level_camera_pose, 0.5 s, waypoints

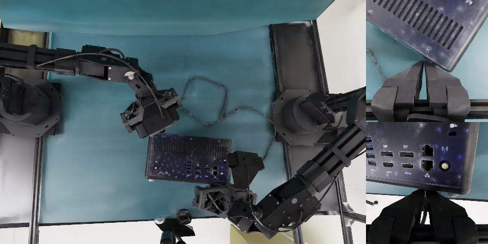R 98 626 -68, -33 93 18, 93 35 -9, 0. L -32 634 94, 27 84 -47, -88 2 -47, 0. Camera 815, 4 98 18, 100 -4 0
R524657233467593518593535491000 L492658273527584453412502453000

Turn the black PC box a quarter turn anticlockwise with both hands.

R530656240466593515593532517000 L486660265532584457419501441000
